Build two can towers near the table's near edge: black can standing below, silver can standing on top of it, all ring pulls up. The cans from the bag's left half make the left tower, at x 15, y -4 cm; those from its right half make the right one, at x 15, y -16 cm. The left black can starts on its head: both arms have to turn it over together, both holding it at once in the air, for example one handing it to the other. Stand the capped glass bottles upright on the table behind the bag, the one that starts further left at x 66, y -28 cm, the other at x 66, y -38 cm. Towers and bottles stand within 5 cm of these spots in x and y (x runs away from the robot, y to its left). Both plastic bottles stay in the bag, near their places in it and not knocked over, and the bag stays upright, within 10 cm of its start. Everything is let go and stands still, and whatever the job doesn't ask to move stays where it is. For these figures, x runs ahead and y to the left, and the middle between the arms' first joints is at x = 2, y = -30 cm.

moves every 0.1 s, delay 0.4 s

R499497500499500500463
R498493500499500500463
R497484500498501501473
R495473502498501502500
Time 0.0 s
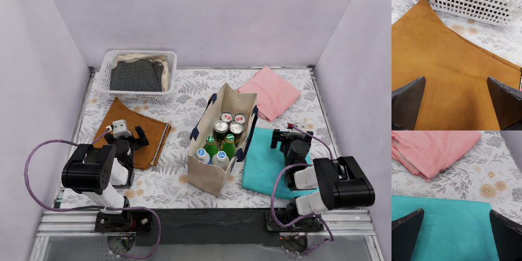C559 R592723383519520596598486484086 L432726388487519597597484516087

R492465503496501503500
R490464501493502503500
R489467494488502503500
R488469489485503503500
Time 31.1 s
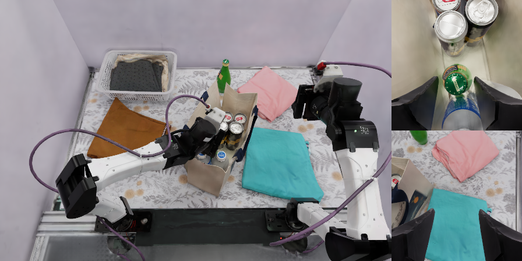C559 R582660374493549587600500509057 L513699363545558568583501444050

R499498501
hold
hold
hold
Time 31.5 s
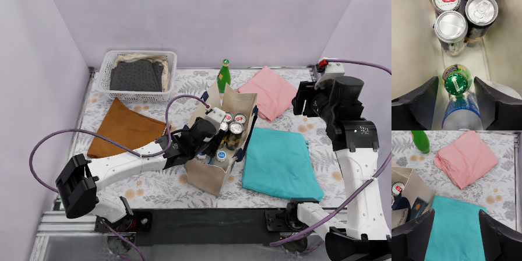C559 R582657375492544589600500509057 L513699363545558568583501444050

hold
hold
hold
hold
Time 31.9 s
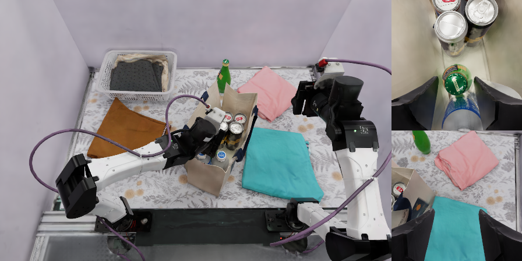C559 R581657376491544589600500510057 L513699363545558568583501444050

hold
R501501499500500500509 L501500500500500500460
R501501499500500500509 L501500500500500500460
R500501499500500500506 L501500499500500500461
L501501499500501500471
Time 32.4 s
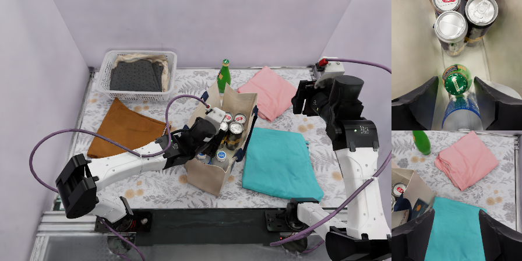C559 R581656376491544590600500510057 L513699363545558568583501444050

L501501499500501500471
L501501499500501500471
L502491500
L503481500
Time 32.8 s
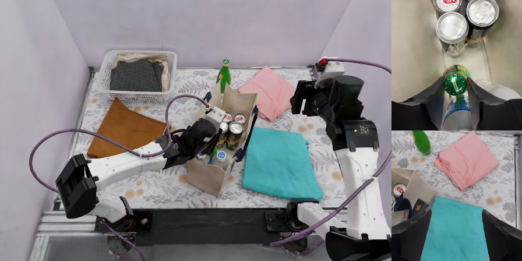C559 R581656376491544590600500510066 L513699363545558568583501445030

L505467501
L507453503
L508445504502500497490
L508440505503500496490
R500502500 L509439505503500496490
R500502500 L511437506503500495490
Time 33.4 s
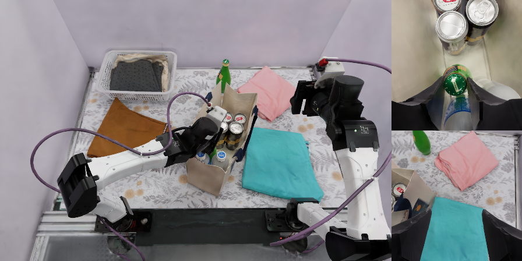C559 R581656376491543590600500510066 L513697363543561567583502445030

R500502500 L510449505504500494490
R500502500 L510448505504500493490
R500502500 L510446505504500493490
R500502500 L512439506504500493490
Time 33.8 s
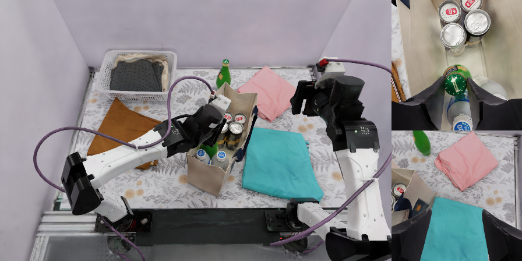C559 R581656376491543590600500510066 L514684363541563566583504445030

L515431509506499489490
L514430509506497485490
L513432509506496484490
L510448507505496486490
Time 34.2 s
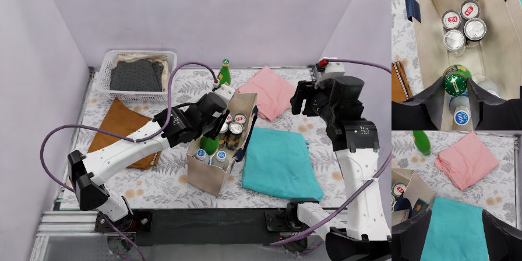C559 R581656376491543590600500510066 L514676364540564565583504445030

L508449509506496485490
L506447512507496483490
L506437516508495480490
L507441514509496480490
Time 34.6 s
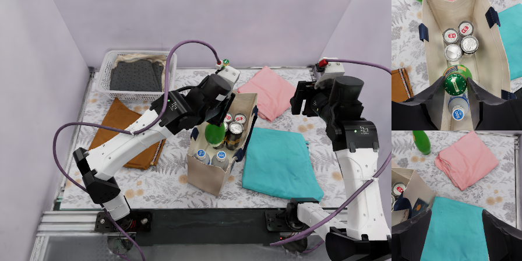C559 R581656376491544590600500510066 L518660366542561567584502445030

L507438515510497478490
L505438516511498477490
L504431521512498475490
L507437517512499477490
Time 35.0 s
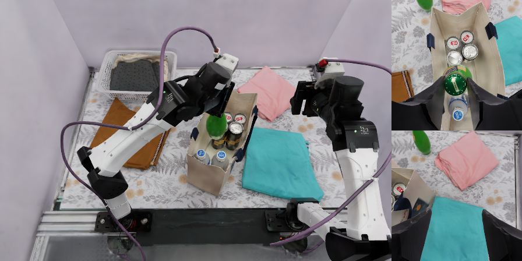C559 R581656376491544590600500510066 L517650370542557570586498449030

R495501500499502500500 L507436519513500476490
R489501500498503499500 L506437520514501477490
R486502500497504499500 L506435523516502476490
R479503501495508499500 L501433530518502477490
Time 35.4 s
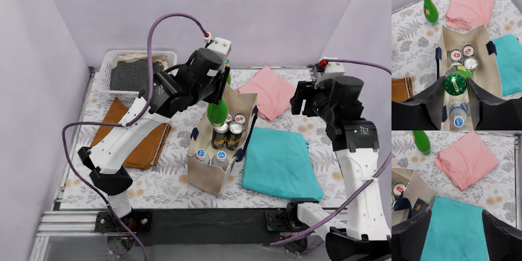C559 R581656376491544590600500510066 L515641375543550575588494454030

R475503502493512499500 L498432534521503478490
R476500502494513499500 L501432530521504479490
R475499501494517499500 L502435532522505481490
R478500500494520499500 L504439532522506483490
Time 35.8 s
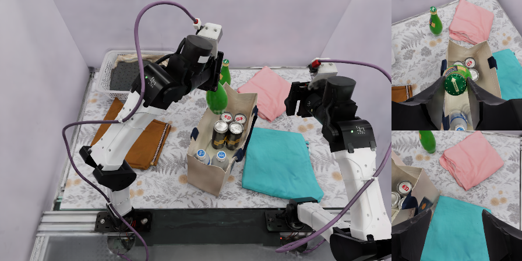C559 R576657375489545589599500512066 L512635382543544579590489457030

R473500499494521498500 L503442533522506484490
R471504499493521499500 L502447535522506486490
R474507499493522498500 L502451535521506488490
R475508498493522498500 L503455535521506490490
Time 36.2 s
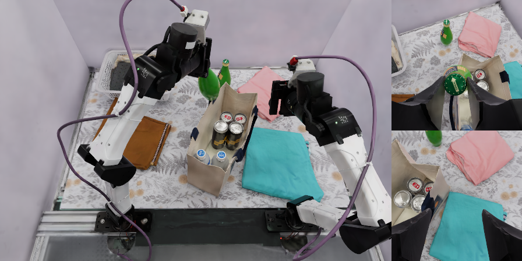C559 R564659376493552585600499509066 L506633392541540582591489460030

R476510497493522498500 L506465536518506492490
R476513496494521499500 L508472535516506493490
R477516495494521499500 L509475535515506493490
R489511495496517498500 L511465525516506491490
